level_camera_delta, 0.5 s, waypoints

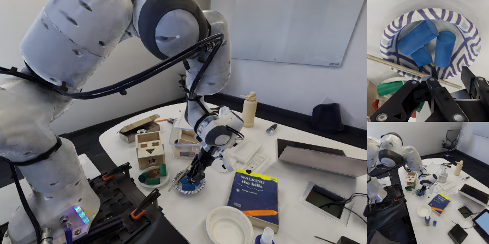R 17 574 589, -50 86 -1, 2 0 -100, 40. Camera 647, -1 45 89, 100 2 0

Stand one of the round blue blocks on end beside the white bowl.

R499549501501500500499
